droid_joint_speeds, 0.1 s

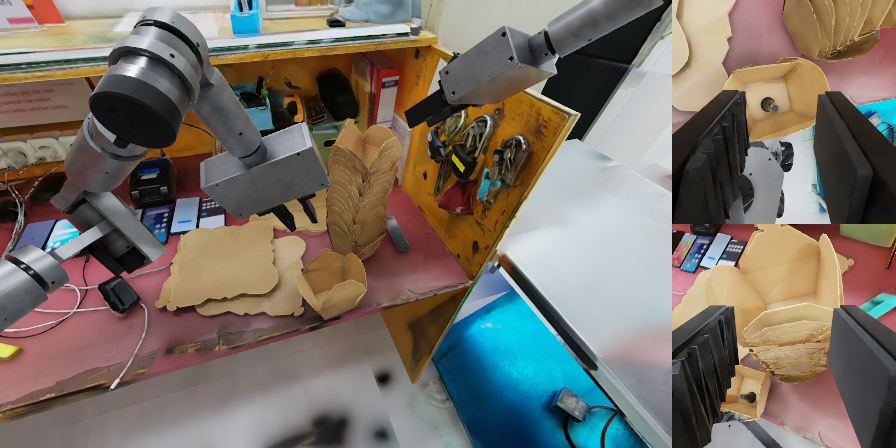R joints 22 30 25 -95 97 67 32, 634 -147 396, 43 57 -70, 60 -76 -25, 42. L joints -8 88 -50 -95 -59 117 -108, 523 56 272, 30 -25 -92, 16 -94 31, 30. Base. Head 0 45. Camera 172 -1 610, 70 0 -71, 0 -100 1

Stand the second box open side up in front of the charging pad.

[0.04, 0.05, -0.12, 0.12, 0.14, 0.00, -0.10, 0.42, 0.00, 0.00, 0.00, 0.00, 0.00, 0.00, 0.00, 0.59, 0.000, 0.000, 0.00, 0.00, 0.00]
